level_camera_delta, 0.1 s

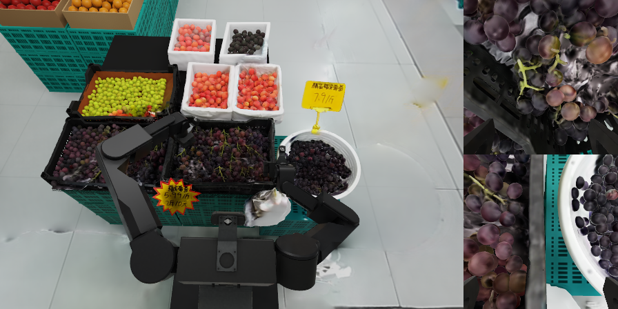R 237 1045 543, 1 83 56, 100 1 -2, 99. L -209 1019 649, -4 100 -5, 75 0 -66, 74. Camera 1181, 2 86 51, 100 -2 0

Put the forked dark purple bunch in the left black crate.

R500500500500500500500 L500512501500501501499
